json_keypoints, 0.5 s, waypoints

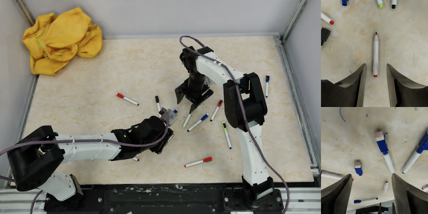R 355 -96 49, -9 6 -99, -72 -70 2, 59. L 207 -2 62, 52 -50 -69, -67 -74 3, 28. Camera -162 -22 975, 48 3 -87, 0 -100 -3
{"right": {"points": [365.8, -103.0, 168.7, 383.6, -68.7, 48.4, 326.9, -124.0, 50.3]}, "left": {"points": [144.6, 58.4, 145.1, 191.2, -19.3, 62.9, 223.4, 16.0, 61.7]}}

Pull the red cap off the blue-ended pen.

{"right": {"points": [364.3, -124.0, 186.1, 383.1, -89.3, 65.9, 326.3, -145.6, 67.4]}, "left": {"points": [187.3, 56.3, 165.9, 268.4, 23.1, 79.8, 273.2, 75.4, 80.2]}}
